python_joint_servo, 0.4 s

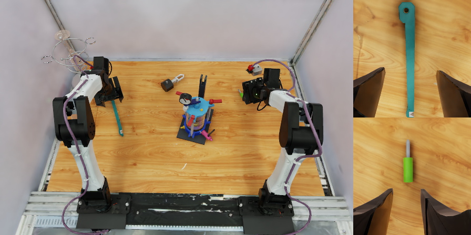R joints -4 111 70 -6 -17 -18, 479 -297 52, 66 25 -71, 35 -94 0, 39. L joints 3 117 89 -39 -6 -16, 446 335 59, 37 12 -92, 35 -93 2, 69. Camera -163 7 962, 50 3 -86, 2 -100 -2
right.servo_j([-0.065, 1.937, 1.216, -0.099, -0.297, -0.313])
right.gripper.move(0.039)
left.servo_j([0.050, 2.039, 1.556, -0.688, -0.101, -0.281])
left.gripper.move(0.069)

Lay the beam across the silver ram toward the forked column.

left.servo_j([0.051, 2.039, 1.556, -0.689, -0.105, -0.281])
left.gripper.move(0.036)
